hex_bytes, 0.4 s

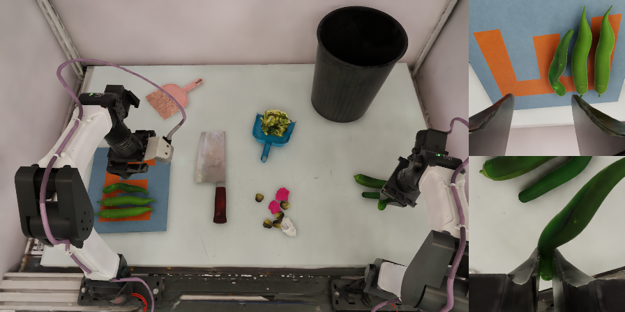R 366 873 390, 4 95 31, 80 16 -57, 10. L -289 846 477, 17 98 0, -10 2 -99, 59. Camera 968, -2 86 51, 100 2 0

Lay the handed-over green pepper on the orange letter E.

7B963E758A448266EEFFFA777897647BF8C375A47E
